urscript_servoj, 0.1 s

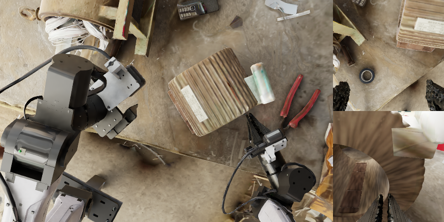R joints 0 113 34 69 -54 -9, 401 -77 106, 59 80 -12, 81 -59 2, 8. L joints 11 78 94 -78 17 28, 299 217 300, 48 -21 -85, -37 -93 1, 79. Camera 285 122 967, 4 0 -100, 47 -88 2
servoj([-0.0028, 1.9801, 0.5922, 1.2060, -0.9366, -0.1631]) # right
rq_move(233) # right
servoj([0.1873, 1.3672, 1.6416, -1.3636, 0.3025, 0.4841]) # left
rq_move(42) # left

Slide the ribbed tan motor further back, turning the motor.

servoj([-0.0220, 1.9827, 0.6974, 1.0437, -1.0157, -0.1980]) # right
rq_move(40) # left
